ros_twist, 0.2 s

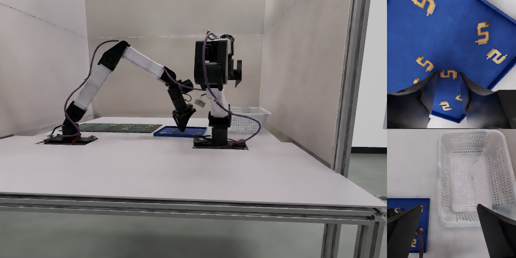R 233 -332 236, 90 -7 -43, -8 -100 0, 94. L 198 -133 27, 16 -37 -91, -92 -39 0, 39. Camera -890 -273 226, 98 8 -18, 8 -100 0

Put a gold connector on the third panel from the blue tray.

right_twist: {linear: {x: 0.000, y: 0.000, z: 0.000}, angular: {x: 0.00, y: 0.00, z: 0.00}}
right_gripper: {position: 0.094}
left_twist: {linear: {x: 0.001, y: 0.004, z: -0.001}, angular: {x: 0.00, y: 0.00, z: 0.00}}
left_gripper: {position: 0.039}
